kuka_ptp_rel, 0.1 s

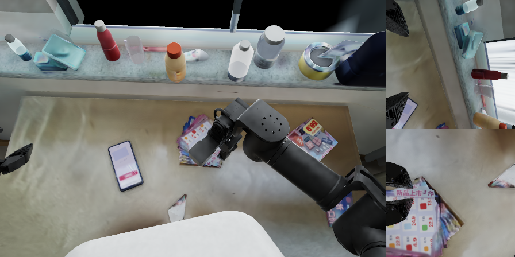R joints -43 -28 62 -90 37 2 88, 406 -77 46, -8 7 -99, 66 75 0, 17. L joints 13 16 45 -132 -17 55 -81, 374 444 236, 74 -32 -59, -39 -92 1, 92. Camera 159 -12 895, 36 2 -93, 5 -100 0

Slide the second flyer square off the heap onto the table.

R: PTP_REL {A1 0.17, A2 0.25, A3 0.32, A4 0.58, A5 0.22, A6 -0.16, A7 -0.65}
R: GRIP(17.6)
